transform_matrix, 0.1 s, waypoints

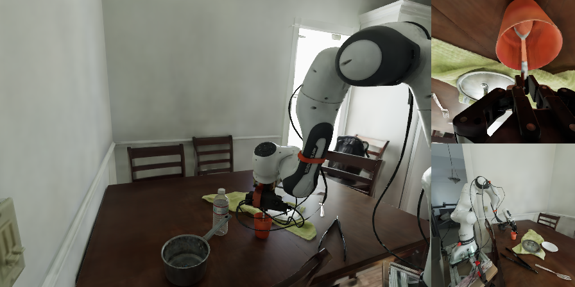R 511 -210 107, 16 -47 -87, 94 33 -1, 12. Camera 167 573 556, 61 -77 -21, -78 -63 3
matrix: -0.290 0.944 0.159 0.511 0.817 0.331 -0.473 -0.210 -0.499 -0.008 -0.867 0.107; gripper: 0.012

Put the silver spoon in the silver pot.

matrix: -0.281 0.945 0.164 0.509 0.818 0.326 -0.473 -0.208 -0.501 0.001 -0.865 0.109; gripper: 0.000
